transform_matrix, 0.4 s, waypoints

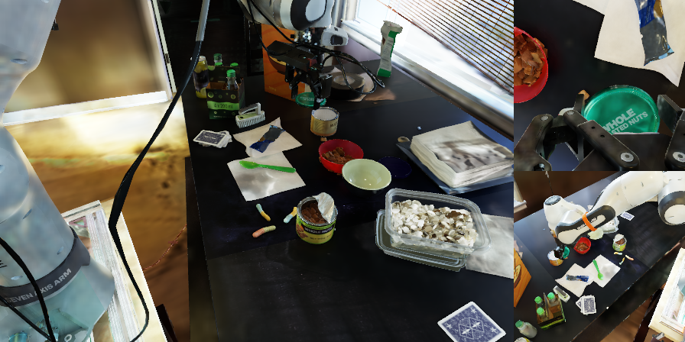R 679 210 128, -2 2 -100, -16 99 2, 81. Camera 148 -411 553, 39 66 -64, 85 -53 -3
matrix: -0.987 -0.157 -0.019 0.679 -0.157 0.987 0.019 0.210 0.016 0.022 -1.000 0.128; gripper: 0.081

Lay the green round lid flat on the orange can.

matrix: -0.964 -0.266 -0.004 0.740 -0.266 0.964 0.003 0.208 0.003 0.004 -1.000 0.103; gripper: 0.042
